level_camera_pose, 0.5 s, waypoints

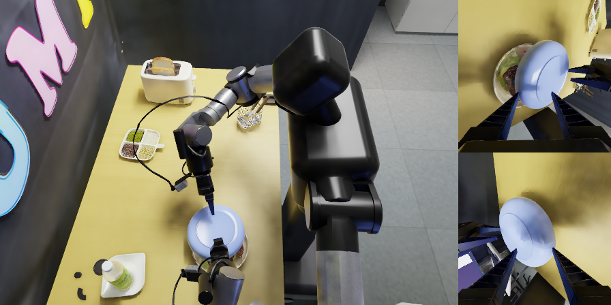R -62 1075 464, 13 78 -61, -16 63 76, 75. L -28 1072 309, -13 78 62, -16 -63 76, 71. Camera 1183, 0 84 55, 100 0 0
R485769366513578439484563576075 L493768327487578562484437576071

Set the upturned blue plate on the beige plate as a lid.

R487769359513577437484564575073 L495769323486577563483436575070
